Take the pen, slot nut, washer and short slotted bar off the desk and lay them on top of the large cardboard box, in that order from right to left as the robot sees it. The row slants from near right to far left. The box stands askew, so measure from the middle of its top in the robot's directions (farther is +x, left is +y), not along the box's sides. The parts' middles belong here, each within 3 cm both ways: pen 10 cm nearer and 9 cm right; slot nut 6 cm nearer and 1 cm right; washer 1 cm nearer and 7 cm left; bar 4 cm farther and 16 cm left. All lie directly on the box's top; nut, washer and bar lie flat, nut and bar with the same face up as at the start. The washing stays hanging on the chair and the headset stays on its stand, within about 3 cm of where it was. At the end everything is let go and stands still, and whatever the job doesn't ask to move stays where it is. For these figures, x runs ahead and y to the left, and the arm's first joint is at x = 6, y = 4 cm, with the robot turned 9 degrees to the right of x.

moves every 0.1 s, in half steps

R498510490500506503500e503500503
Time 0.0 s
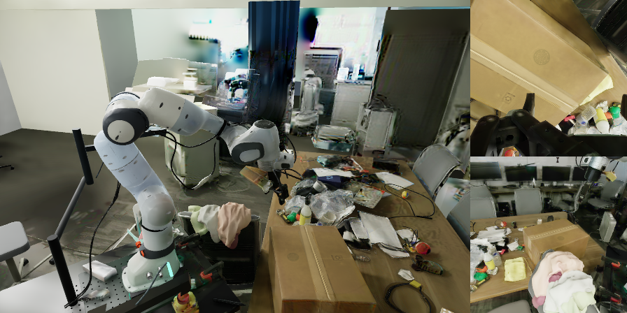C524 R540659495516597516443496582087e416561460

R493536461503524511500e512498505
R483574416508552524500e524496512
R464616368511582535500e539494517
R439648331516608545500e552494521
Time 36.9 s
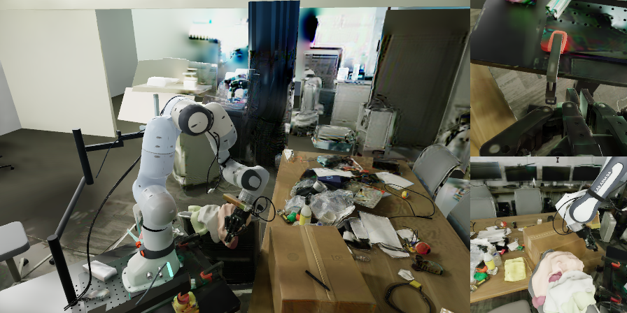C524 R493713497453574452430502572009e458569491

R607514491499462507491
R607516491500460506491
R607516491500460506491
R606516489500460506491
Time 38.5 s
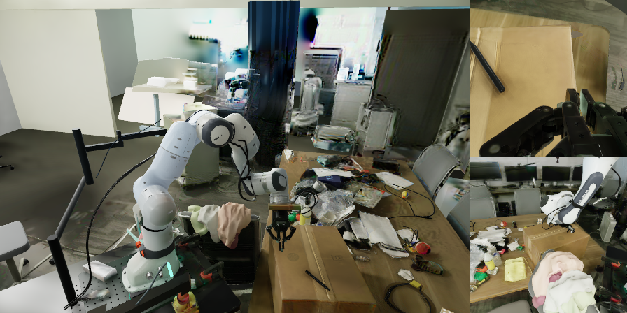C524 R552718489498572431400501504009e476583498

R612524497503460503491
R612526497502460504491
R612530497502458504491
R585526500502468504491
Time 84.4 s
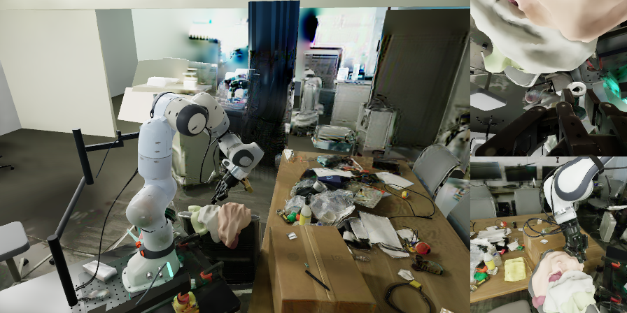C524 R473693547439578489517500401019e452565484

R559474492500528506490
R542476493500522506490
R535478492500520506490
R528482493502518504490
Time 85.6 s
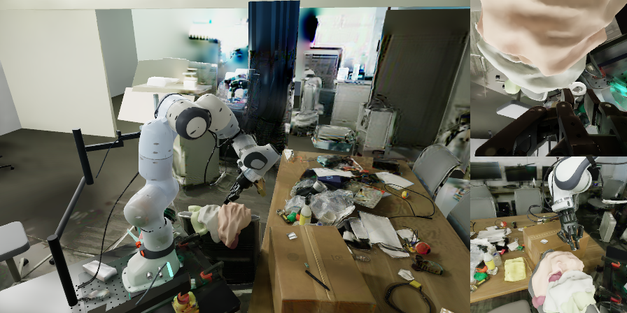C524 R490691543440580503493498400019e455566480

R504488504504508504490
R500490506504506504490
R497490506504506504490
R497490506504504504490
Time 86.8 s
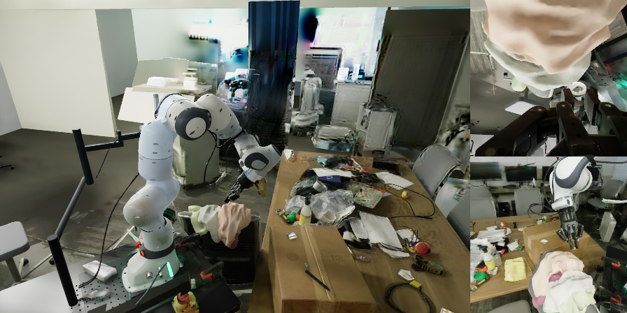C524 R490690544439579507489500401019e455566479

hold
hold
hold
R529502489498510496490
R557506480497520494490
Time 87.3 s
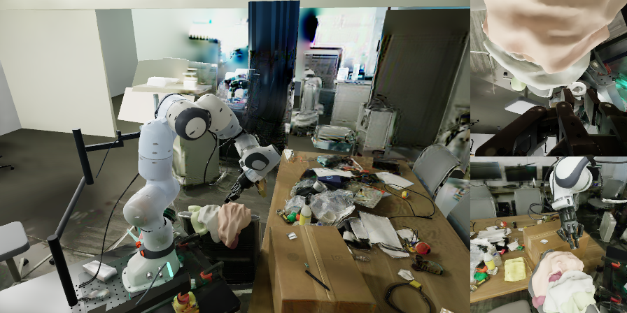C524 R491689543439579507488500401019e456566478

R578510472496530493490
R592514468493536490490
R598520471493540490490
R594524475493538490490
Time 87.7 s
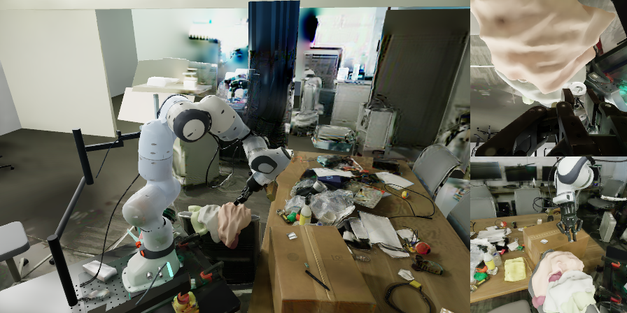C524 R503689537443581516473499404019e457566476

R595530477491538492490
R597534478491538492490
R598536477491538492490
R598542477491536492490
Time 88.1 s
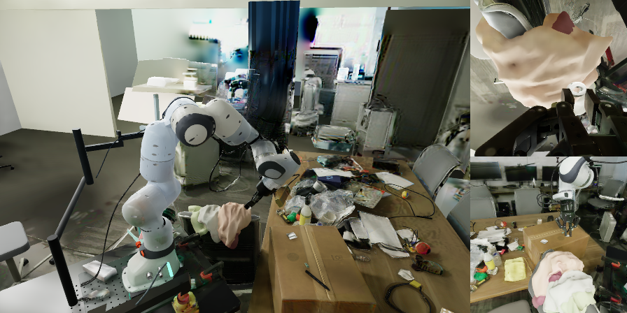C524 R515691533449583523457499410019e461568473

R598548474491536492490
R598552474490536493490
R573544483491526495490
R573548486491526495490
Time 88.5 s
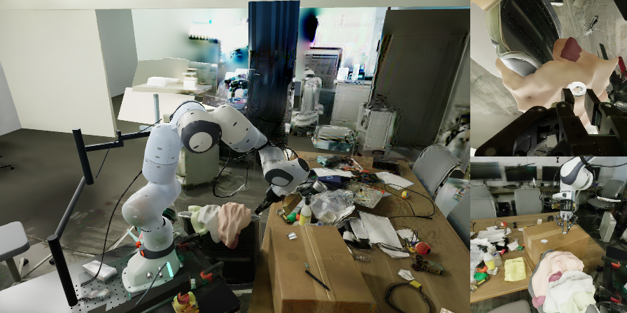C524 R528696528456585529442498418019e467571469

R577552485490528493490
R588558481488532492490
R570550486491524495490
R570556486491524495490
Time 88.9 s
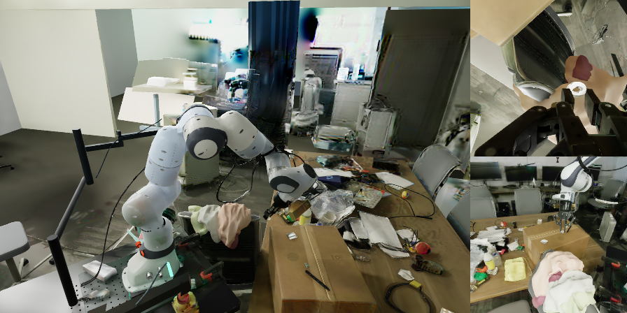C524 R538701525462586533432498427019e472575466

R575560487490526493490
R584566486488530492490
R568556492491524495490
R569558490491524495490
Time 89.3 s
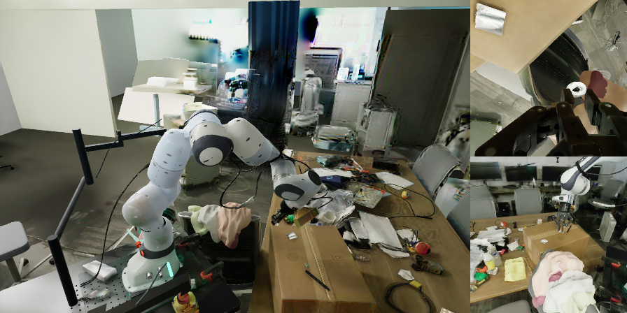C524 R548707521468588536423498436019e477579463

R576562489490526493490e547540508
R586568484488530492490e550544511
R569558490490522493490
R568560492491522495490
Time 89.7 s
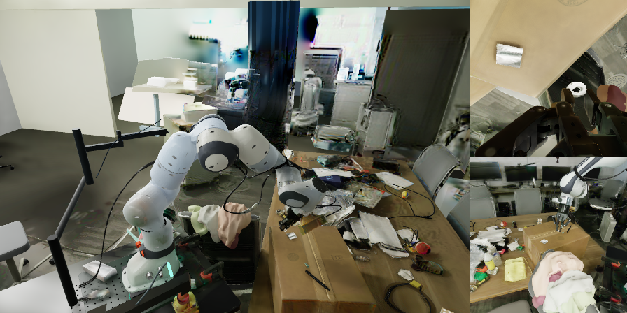C524 R557713518474589537416499445019e482584463

R575562490491524495490
R584570486490528493490
R566560491491522495490
R562572492491516495490
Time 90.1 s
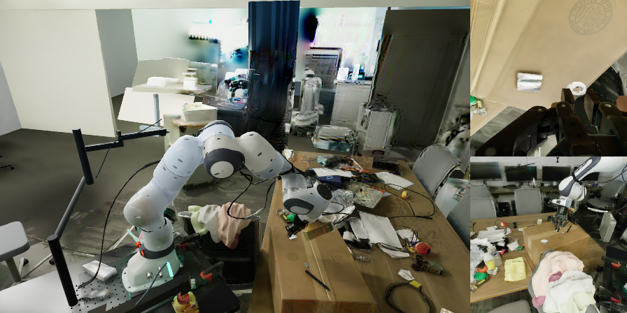C524 R566719515480590539411500455019e487589462

R562582492493512496490
R568592489491510497490
R555580494491506497490
R538576500491504497490
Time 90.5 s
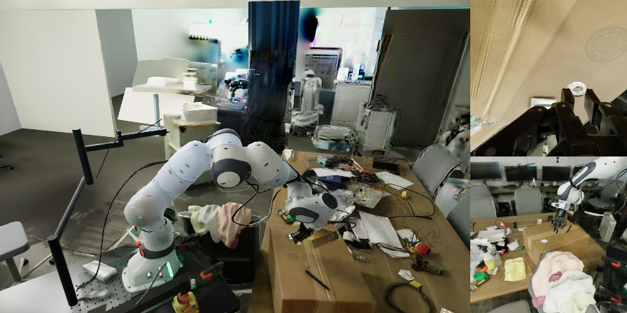C524 R573726513482590539409500458019e492596461

R524570506491504497490
R517560508491504497490
R513554507491502497490
R512546505491502497490
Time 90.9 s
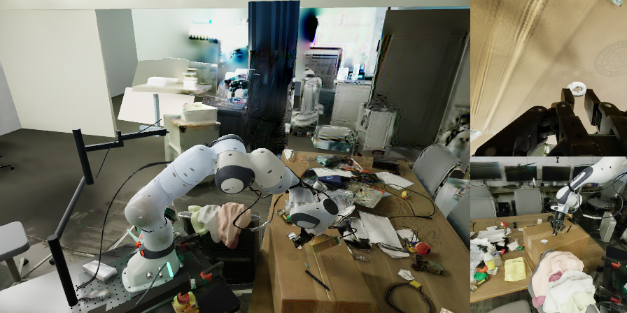C524 R574733513482590540409500458019e495601461

R511540502490502496490
R511534502491502495490
R509530503491502495490
R507526504491502497490
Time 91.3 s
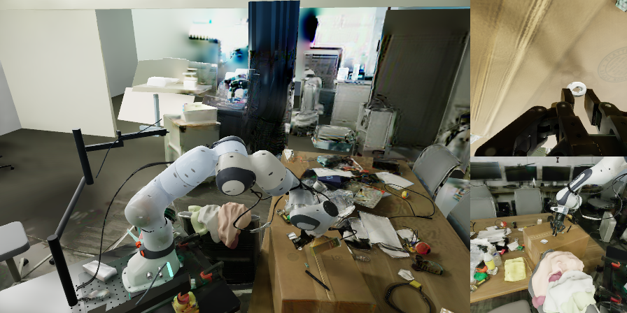C524 R575735513482590540409500459019e496602461

R506524503491500497490
R506524503491500497490
R506524503491500497490
R506522505491502497515
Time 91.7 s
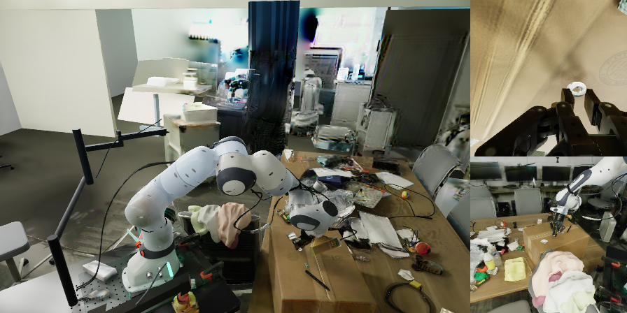C524 R575736513483591538409500458019e496603462

R504516504494502497515
R503508503499502499515
R501502499500500500507
R501478493
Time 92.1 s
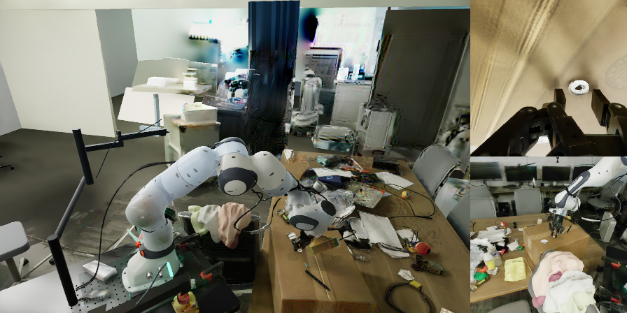C524 R576738514484592536409500459034e497603464

R501456493
R497420492500500500540
R488390489500500503540
R478364485502498504540
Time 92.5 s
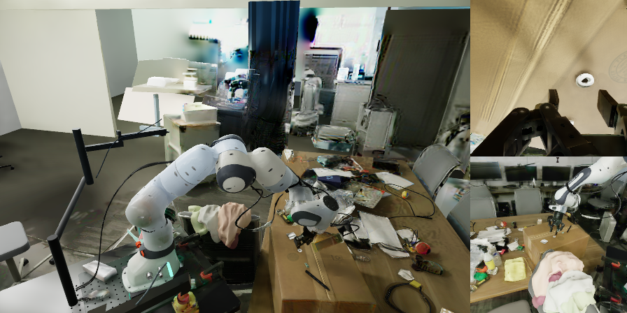C524 R579731513486592535409502460051e495600464

R472352483503498506534
R464350480503500506525e429404503
R458356480503500506516e427408505
R454398487502500507507
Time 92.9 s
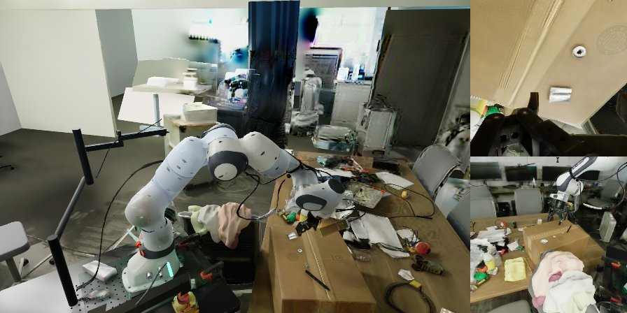C524 R581713511486592536408502460081e489591464

R454438490502498507500
R456472494503498506500
R459490497504500507500
R462494497504500507500
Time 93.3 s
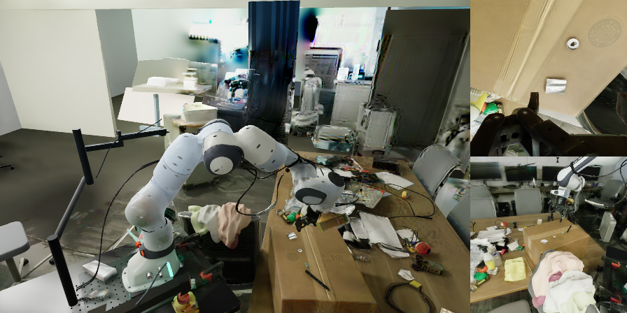C524 R579706510486593535409501459080e486587465

R467492497503500506500
R473488497
R481486496
R489488498
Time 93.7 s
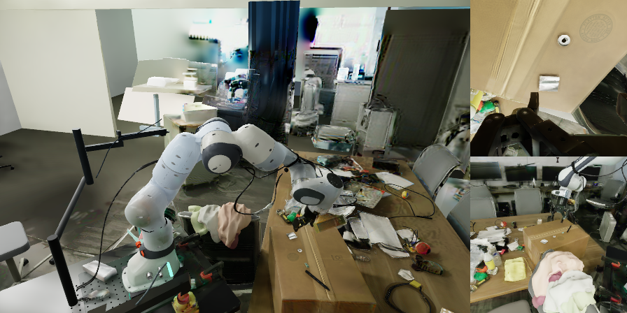C524 R576706510484592536408499460080e484586465

R494492500
hold
R500502503
R503504503
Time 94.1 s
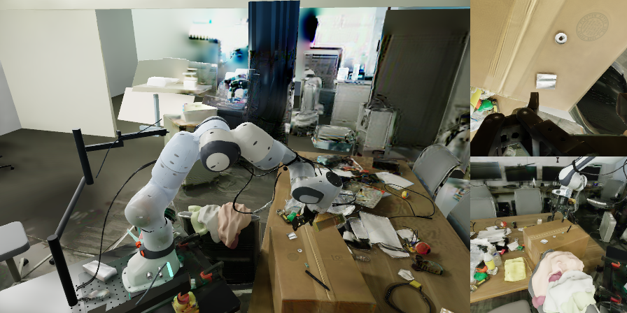C524 R575705509483592535409499459080e483584465

R504504504
R506504503
R506504503
R506504503
R506504503
R506504503
R506504503
R506504503
R506502500
R507502501
R507500501
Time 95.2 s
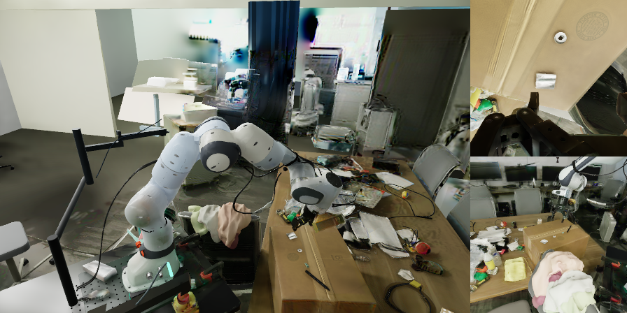C524 R575705510483592536409499459080e484585465

R507500501
R504500501
hold
hold
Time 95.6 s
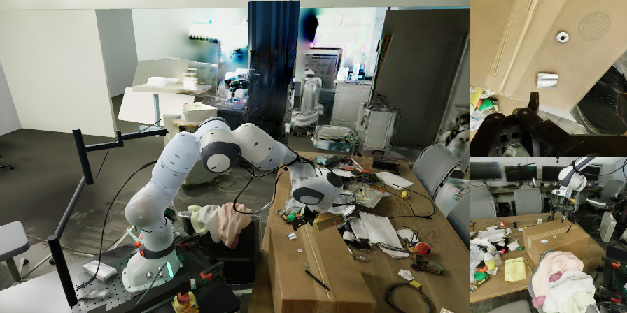C524 R575705510483592536409499459080e484585465

hold
hold
hold
hold
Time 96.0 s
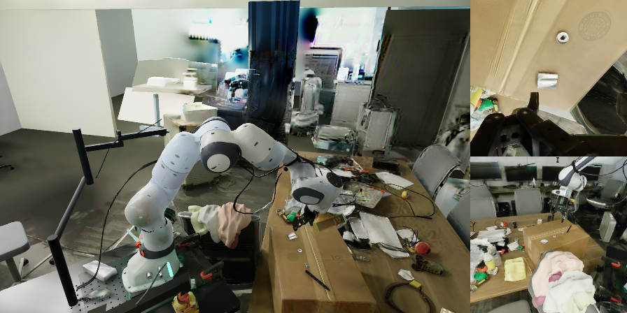C524 R575705510483592536409499459080e484585464

done
